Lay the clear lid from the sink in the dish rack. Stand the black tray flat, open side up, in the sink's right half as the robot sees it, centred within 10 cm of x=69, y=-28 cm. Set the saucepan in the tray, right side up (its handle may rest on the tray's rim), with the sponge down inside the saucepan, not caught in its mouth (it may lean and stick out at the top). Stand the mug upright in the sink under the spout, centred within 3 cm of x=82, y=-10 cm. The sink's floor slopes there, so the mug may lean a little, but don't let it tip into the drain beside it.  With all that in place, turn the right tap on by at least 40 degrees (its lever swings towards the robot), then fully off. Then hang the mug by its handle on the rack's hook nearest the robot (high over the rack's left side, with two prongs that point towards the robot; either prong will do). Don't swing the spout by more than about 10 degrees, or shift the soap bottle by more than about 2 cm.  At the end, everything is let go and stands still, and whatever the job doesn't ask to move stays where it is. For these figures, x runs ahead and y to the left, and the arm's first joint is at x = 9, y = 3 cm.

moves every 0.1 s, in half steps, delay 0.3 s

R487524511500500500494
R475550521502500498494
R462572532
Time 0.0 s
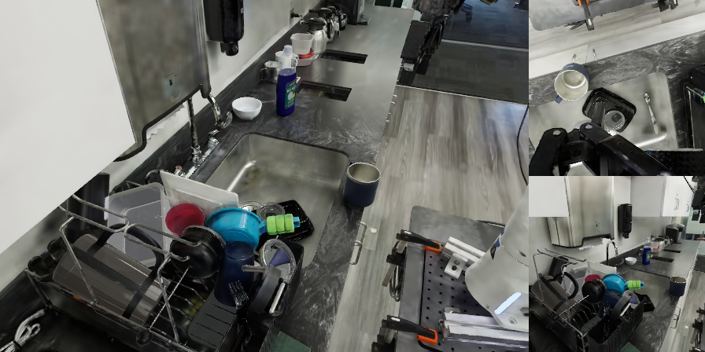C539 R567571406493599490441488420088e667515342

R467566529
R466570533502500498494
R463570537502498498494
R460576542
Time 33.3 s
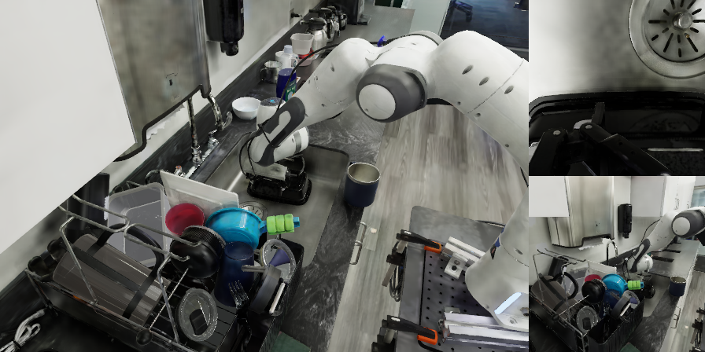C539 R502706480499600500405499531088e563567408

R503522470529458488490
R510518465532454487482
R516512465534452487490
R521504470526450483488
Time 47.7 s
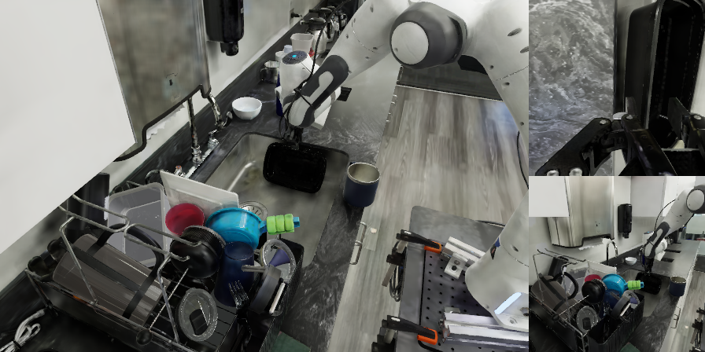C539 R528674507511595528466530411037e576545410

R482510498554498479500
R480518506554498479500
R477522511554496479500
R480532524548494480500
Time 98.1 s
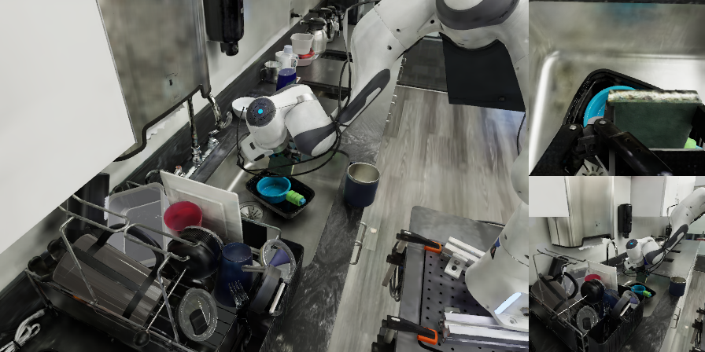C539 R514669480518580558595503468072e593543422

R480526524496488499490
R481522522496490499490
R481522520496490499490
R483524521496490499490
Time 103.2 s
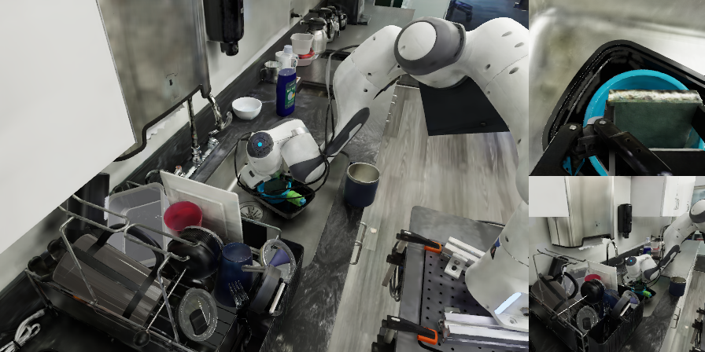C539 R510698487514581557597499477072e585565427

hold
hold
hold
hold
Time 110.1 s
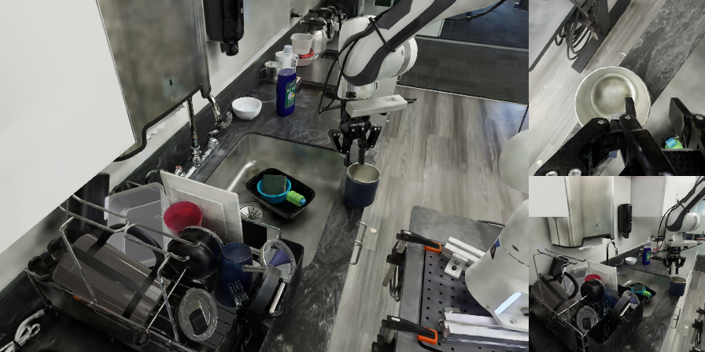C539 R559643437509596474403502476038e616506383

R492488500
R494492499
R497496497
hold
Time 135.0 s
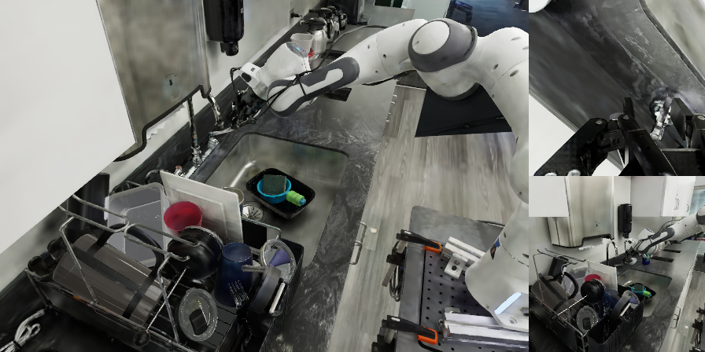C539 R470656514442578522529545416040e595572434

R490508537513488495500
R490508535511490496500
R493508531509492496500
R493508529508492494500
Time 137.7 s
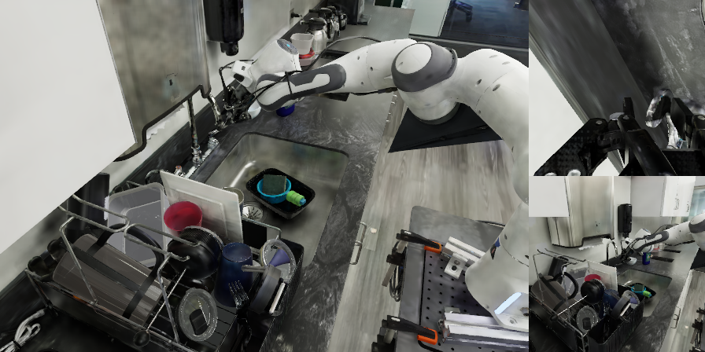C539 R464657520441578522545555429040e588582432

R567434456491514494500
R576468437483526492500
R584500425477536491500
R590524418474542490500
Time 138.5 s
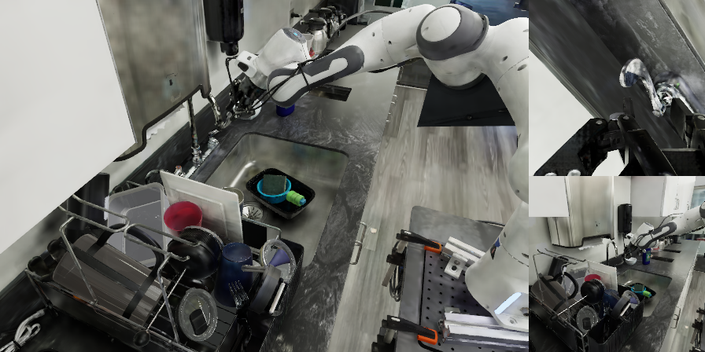C539 R471648509446581523530544415040e597562432

R589528413473550492500
R576534408474550490500
R566538408474550490500
R557526429479538491500
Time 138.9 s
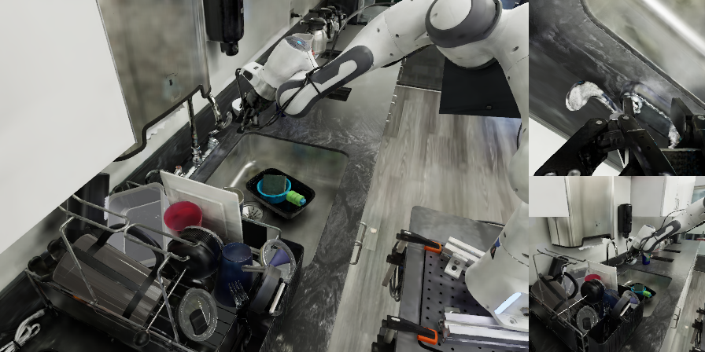C539 R479654498452585522511531406040e598553429

R548526433481536492500
R543532434481538492500e471450455
R541532437482536490500e471458457
R532538431482536490500
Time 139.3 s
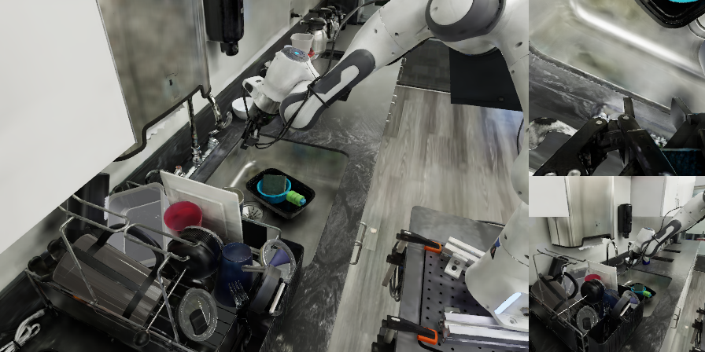C539 R482660487459589520497520402040e595547425

R526538430484534490500
R529540435484534490500
R533528454488528491500
R533522462488526491500
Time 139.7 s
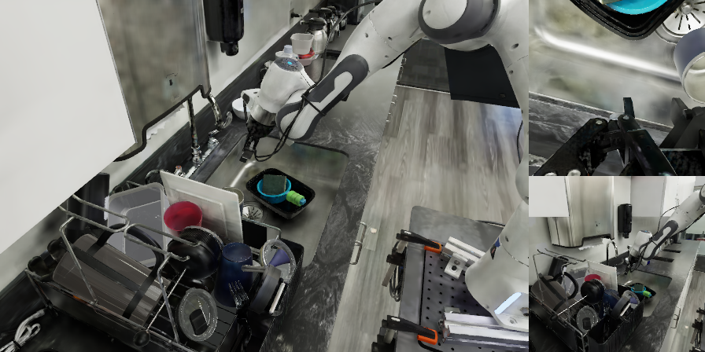C539 R482667477465592517483512402040e589545421

R534520469490524492500
R535520471490522492500
R535520471490520492500
R534518475492518492500
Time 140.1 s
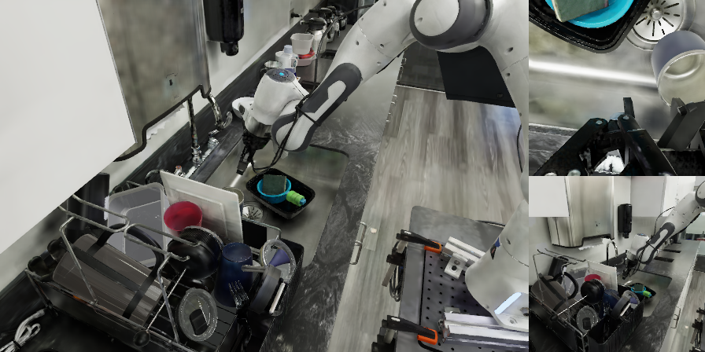C539 R481672469468594515473506404040e585546419

R533516479492516492500
R533516481492516492500
R531516482494516492500
R531518482494516492500
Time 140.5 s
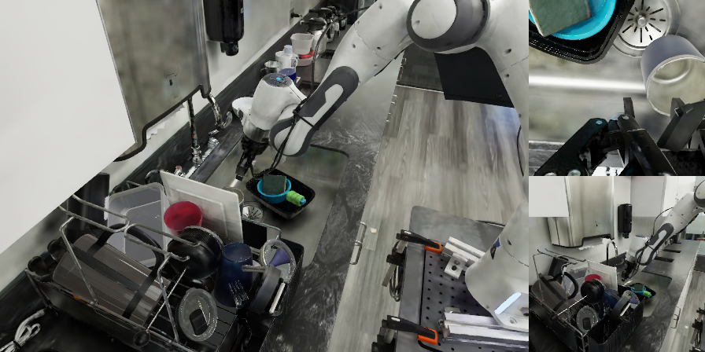C539 R481675466471595514468504405040e583546417

R530518484494514492500
R531514489493512494500
R532510495495510495500
R533506499495510495500
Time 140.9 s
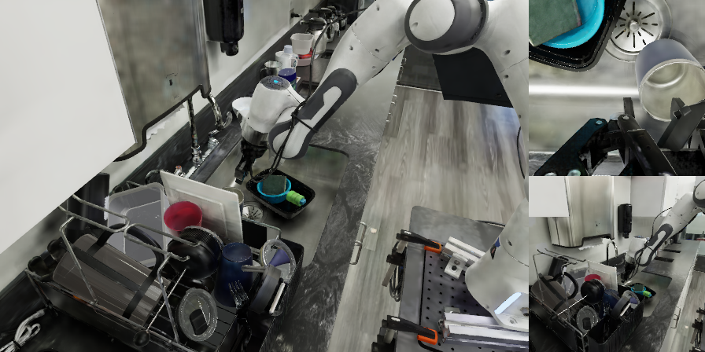C539 R481676463472595513464502407040e582546416

R531506499497508495500
R531506499497508495500
R527502498497506495500
R521498497498504498500
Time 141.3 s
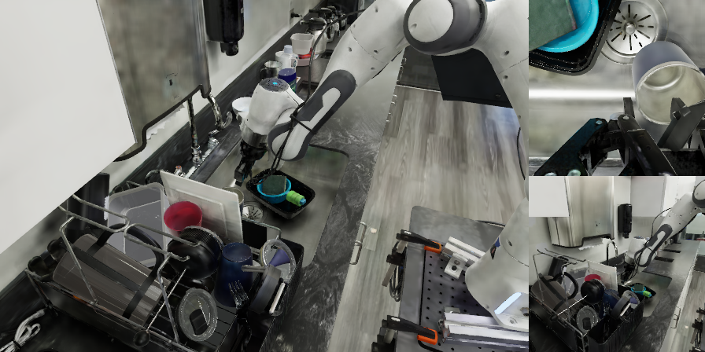C539 R481677462473595512463501407040e581546416

R513492497
R509490498
R506490499
R504494501
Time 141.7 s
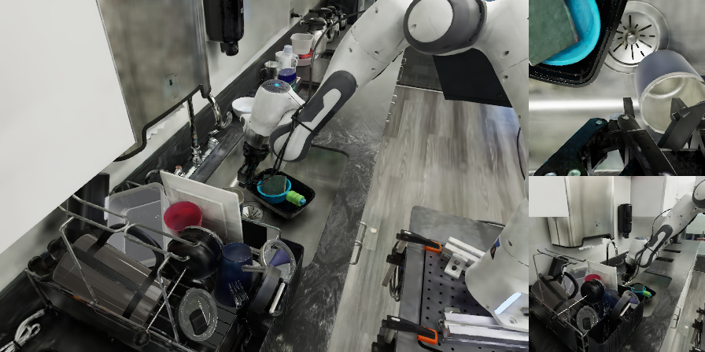C539 R484679462475596512460501408040e581546416

hold
hold
hold
hold
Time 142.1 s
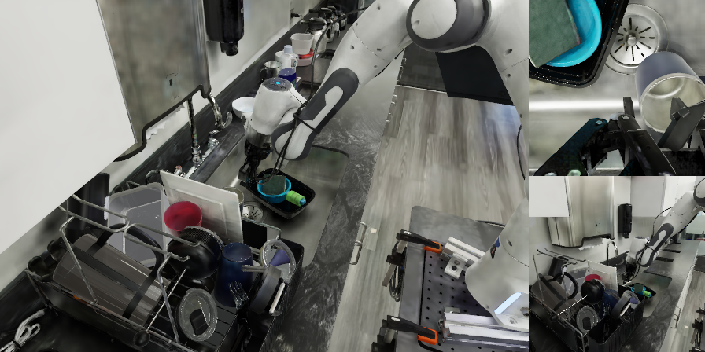C539 R485678462475596512460501408040e582544416

hold
R496502501
R496502499
R496502499
R496502499
R496502499
R478526507501496506500
R462546514504494511500
R458548515504492511500
R450558522505490513500
R449558526508490512500
R451550526508490512500
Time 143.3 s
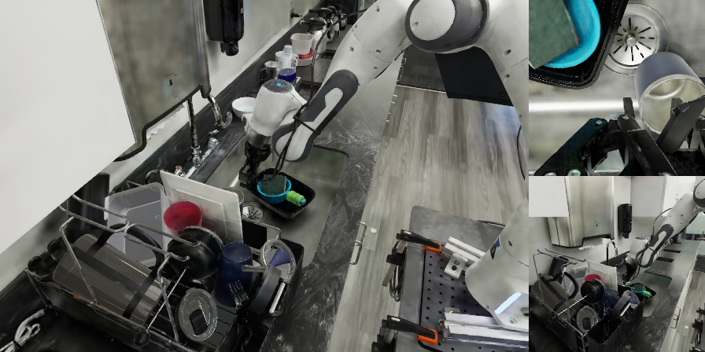C539 R483680462473596511460500408040e581547417

R456546523508492508500
R460542522509492506500
R465536519507494504500
R469528518508494502500
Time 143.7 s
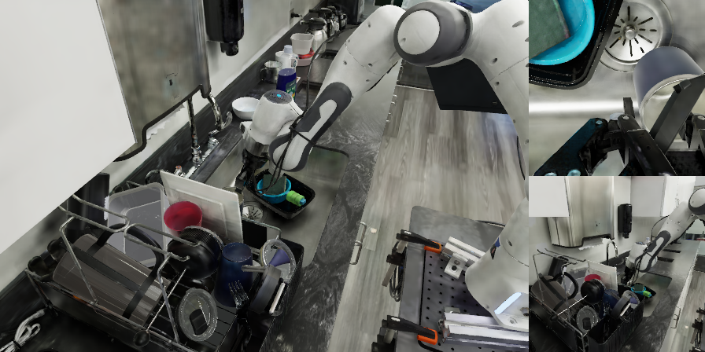C539 R479687463469594511462498408040e579554419

R474524517508494502500
R476524517508494502500
R478526518508494502500
R478528518508494502500
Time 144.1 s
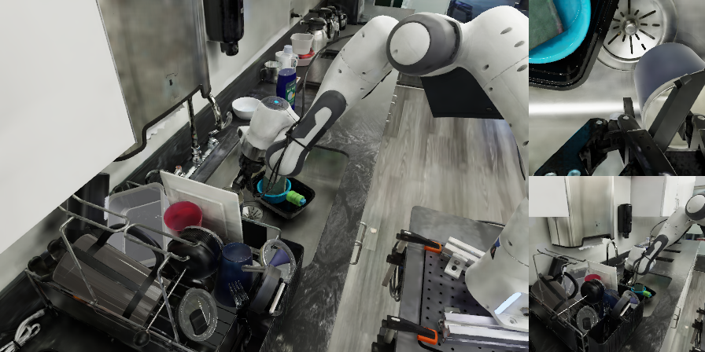C539 R477690464468594511462498408040e578558420

R478528516508494502500
R480522514508494502500
R483516513508494500500
R485512513508494500500
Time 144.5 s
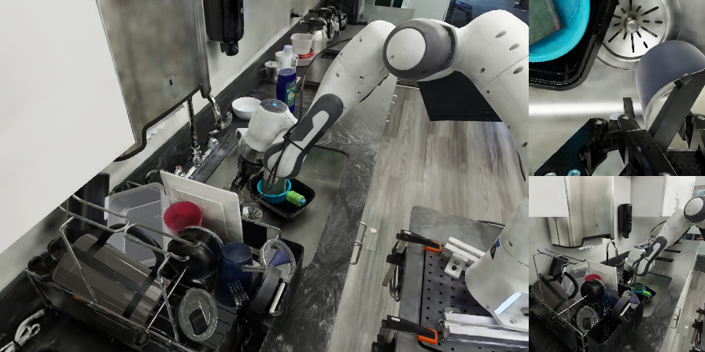C539 R476692465467594511462498408040e577560420

R485510511508494500500
R487510511506494501500
R490510510506494501500
R492508506
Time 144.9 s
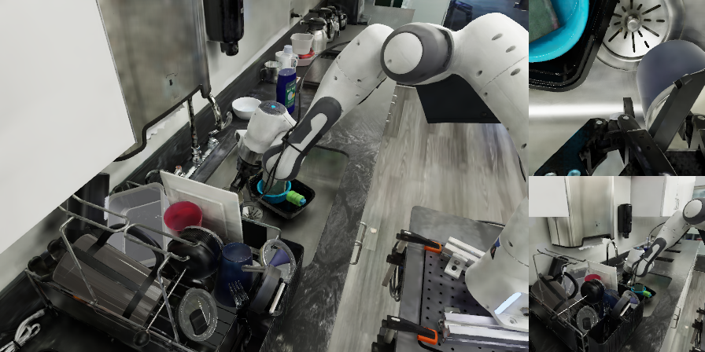C539 R475694465467594512462498407040e576562420

R495504505
hold
hold
hold
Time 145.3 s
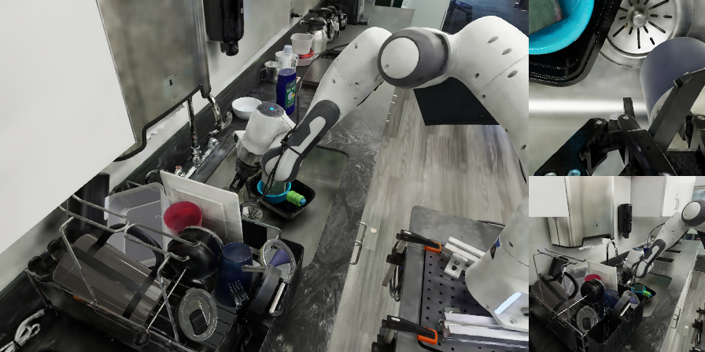C539 R474695466467594513465500406040e575564420

hold
R502498498
R502498498
R502498498
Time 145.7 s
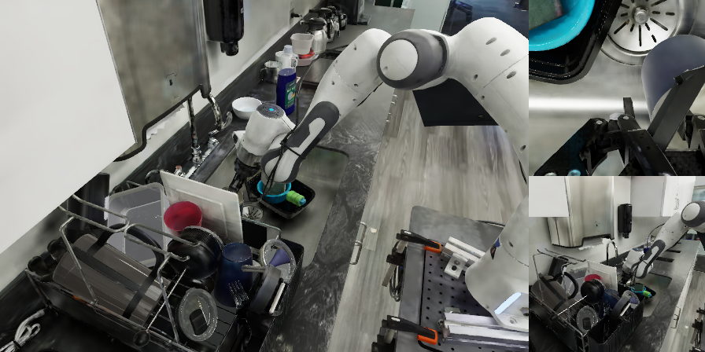C539 R473695467466593513465501406040e575564420

R502498498
R502498498
R502498498
R502498498498500500460
R502498498498500500460
R502498498498500500463
R502498498498500500472
R502498498498500500482
R502498498498500500491
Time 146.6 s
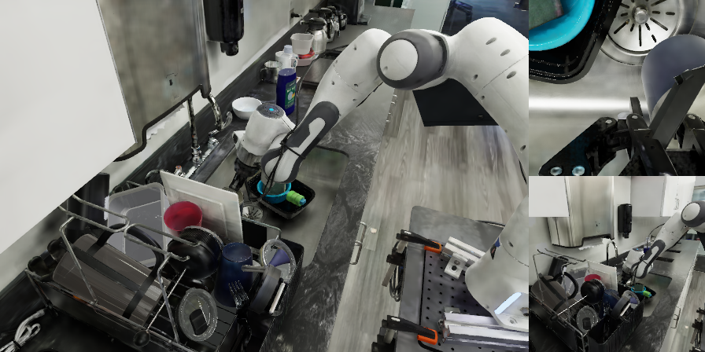C539 R473695467466593513465501406018e575564420

R505500497498502500494
R502498498498502500494
R503498497498500500494
R503498497
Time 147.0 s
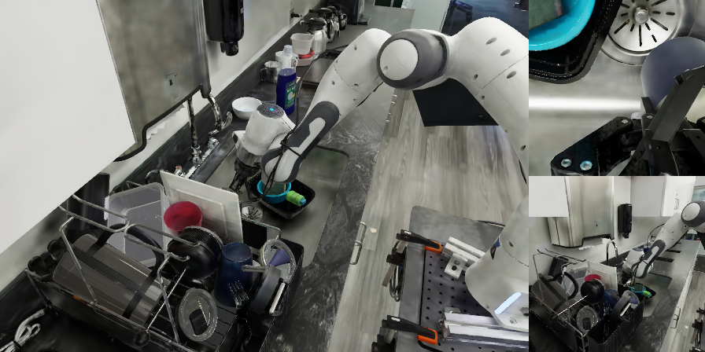C539 R473695467466593513465501406006e575564420

hold
hold
hold
R514472493
R527444488
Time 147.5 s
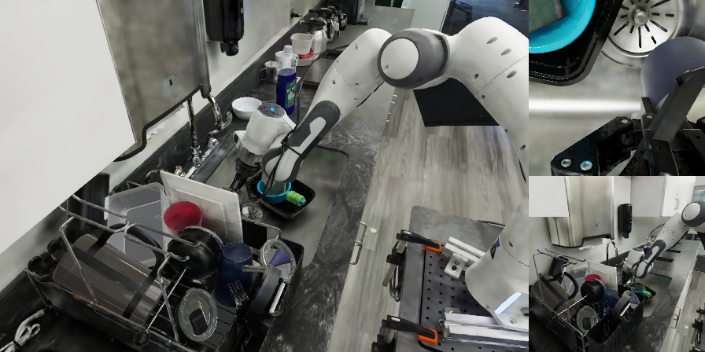C539 R474695467466593513465500406006e576564420

R560416470501500496494
R588394456500500492494
R610382441498502489494
R622376431497502487494
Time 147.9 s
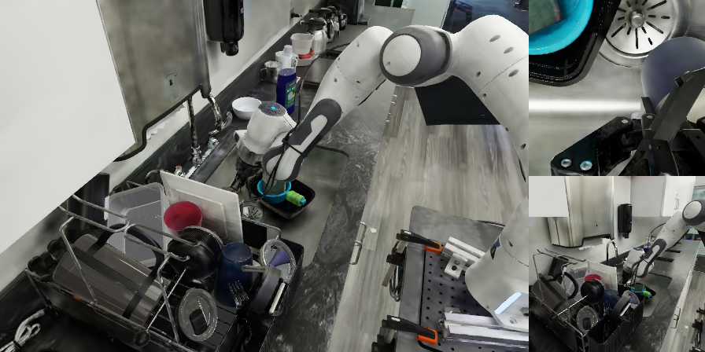C539 R475692465467594512465499406006e578559420

R598406446498504489494
R593404441498506491494
R588398436496506491494
R580382426494508492494
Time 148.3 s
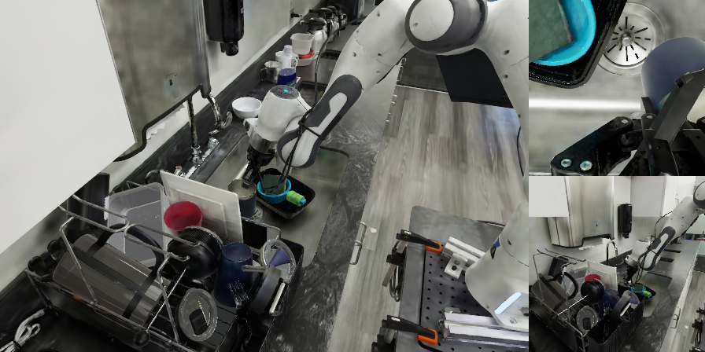C539 R486679459470595510467500406006e584545417

R575364420493508494494
R569352421493506494494
R565348420495504495494
R562348424495504495494
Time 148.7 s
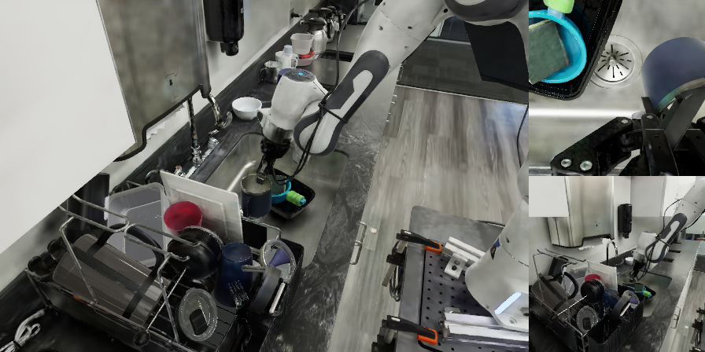C539 R497666449474596507467498406006e593530411

R560348425497504495494
R559350429499506496494e544410295
R556352433501506494494
R548354431503504495494
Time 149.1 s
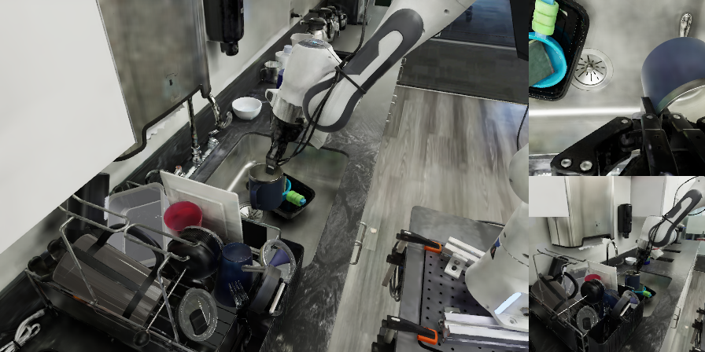C539 R504644433476597499466491407006e605513394

R540352429505504495494
R526354422504504499494
R511358412503504503494
R496366401503504507494
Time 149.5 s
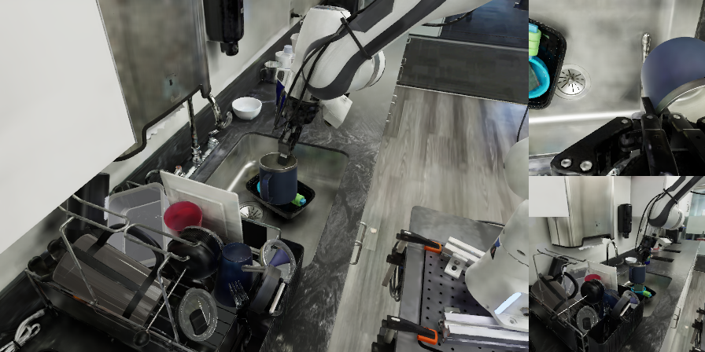C539 R511628422479598493465486408007e610505371

R485372392500504510494
R478390399499506512494e561520393
R474406406497506514494e557518420
R470418413495508513494
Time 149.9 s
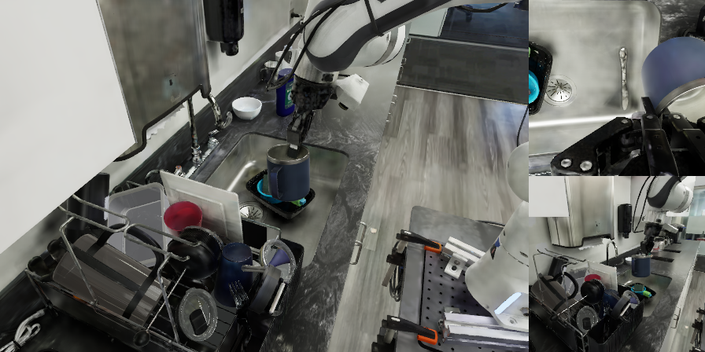C539 R514611404482598491464485408007e614505342

R473434437495508511494
R469436438495508511493
R464436431493508513493
R461432418491508512493
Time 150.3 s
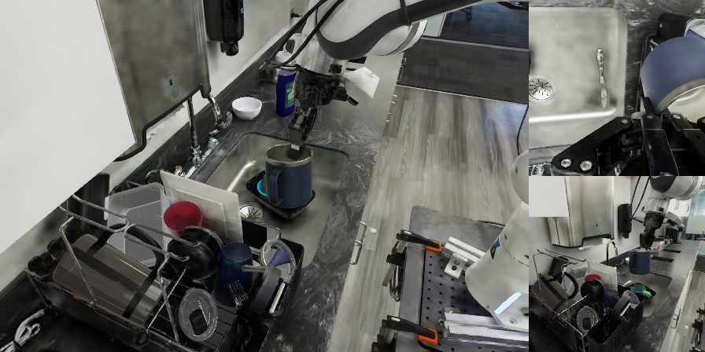C539 R513603391480597490464483408007e620508330

R464434432493508513494
R459436427493508513494
R452438422493508513493
R446442410493506513494
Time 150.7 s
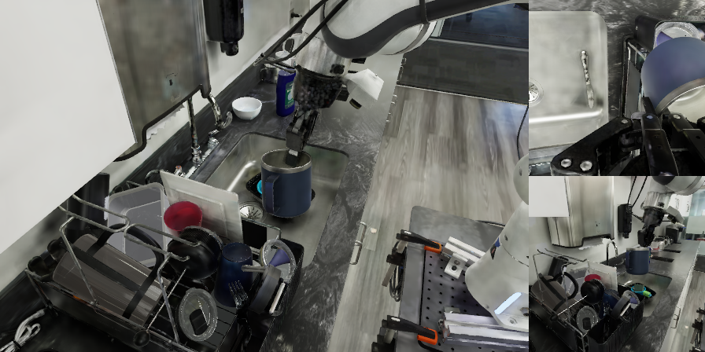C539 R511600380478597488464481409007e624509326

R451446427493506513494
R445452424493506513493e516500502
R439458423495506515494e513498505
R431462415495506515494
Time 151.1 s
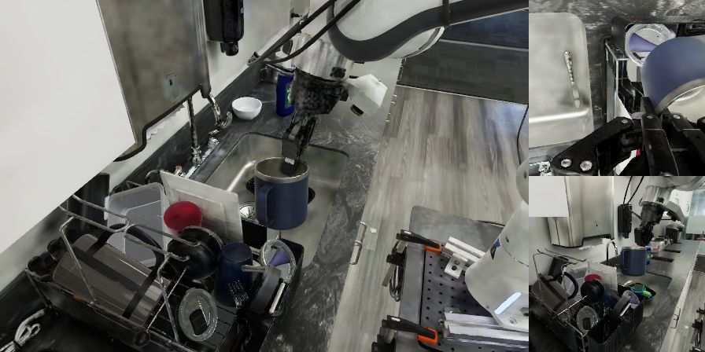C539 R509597371476596487463478410007e627511323

R432462429495506515493
R432464436495506515494
R433464444495506515493
R434464448494506517494
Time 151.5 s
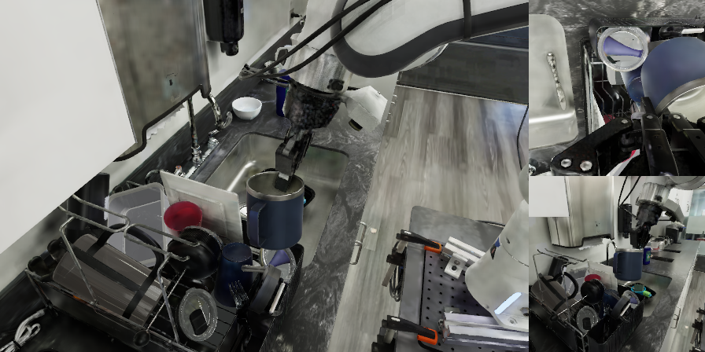C539 R506597361475596485463477410007e629511321

R435464451493506515494
R438462455493506515494
R441460460493506515493
R442458465493506515494
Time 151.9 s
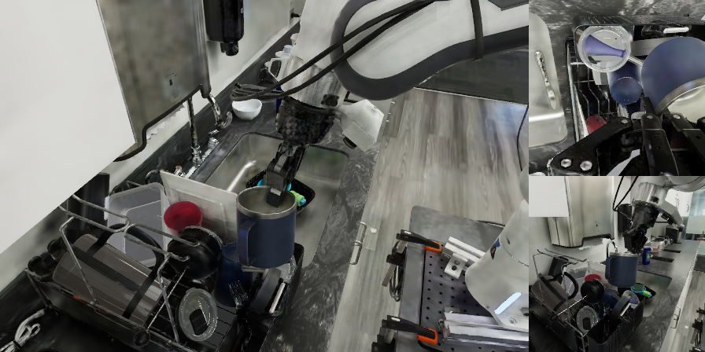C539 R502599353473595486464477410007e629512320

R444458465493504515493
R444458465493504515494
R445458463493504515494
R448458468491506512494
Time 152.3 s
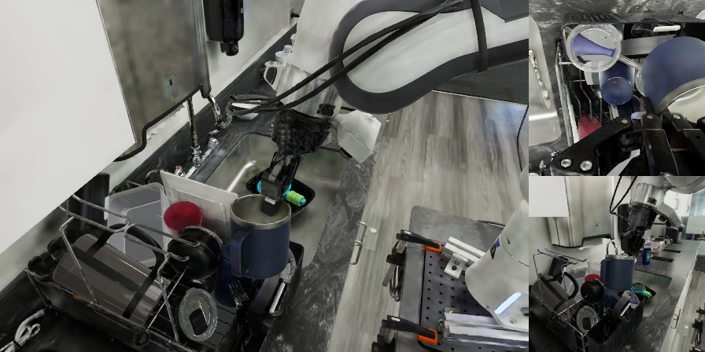C539 R500600351473595486464476410007e628512320

R451456473491506512494
R452454477493506513493
R453454479493504513493
R455454482493504513493
